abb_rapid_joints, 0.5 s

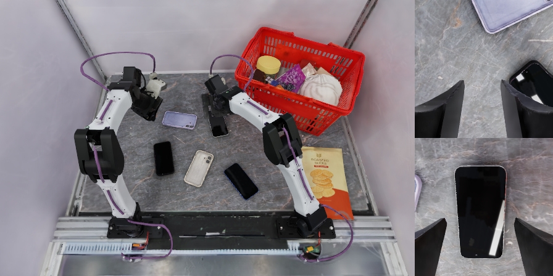R joints 34 137 119 -41 10 21, 470 2 60, 51 15 -85, 20 -98 -5, 82. L joints -2 108 91 -49 11 33, 425 279 128, 38 -22 -90, -59 -80 -6, 42. Camera -155 11 968, 49 3 -87, 1 -100 -3
T_ROB_R: MoveAbsJ [34.4,137.3,118.6,-40.8,10.3,20.9], vmax, fine, tool0;
T_ROB_R: g_MoveTo 82.0;
T_ROB_L: MoveAbsJ [-1.9,107.8,90.9,-49.4,11.5,33.3], vmax, fine, tool0;
T_ROB_L: g_MoveTo 42.0;

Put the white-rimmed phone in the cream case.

T_ROB_R: MoveAbsJ [34.9,138.4,118.8,-42.0,10.3,21.0], vmax, fine, tool0;
T_ROB_R: g_MoveTo 82.6;
